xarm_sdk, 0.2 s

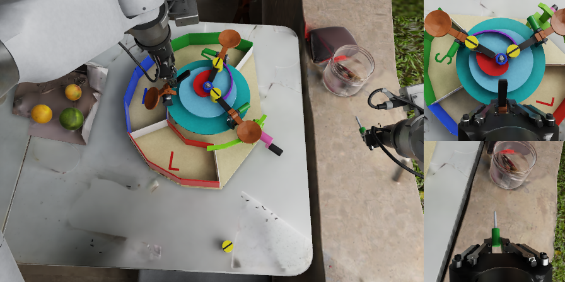R 454 -373 127, 40 3 -92, 24 -97 8, 13. L 551 77 170, 2 -12 -99, -98 -20 0, 14. Camera 122 -27 896, 37 1 -93, 4 -100 0
right.set_servo_cartesian([454.3, -372.8, 126.6, 175.3, -22.9, 15.7])
right.set_gripper_position(130)
left.set_servo_cartesian([551.5, 76.8, 169.9, 179.9, -7.2, -78.7])
left.set_gripper_position(134)

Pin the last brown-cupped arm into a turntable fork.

right.set_servo_cartesian([454.3, -372.8, 126.7, 175.4, -22.8, 15.7])
right.set_gripper_position(0)
left.set_servo_cartesian([551.8, 77.4, 165.3, 180.1, -7.1, -78.7])
left.set_gripper_position(0)
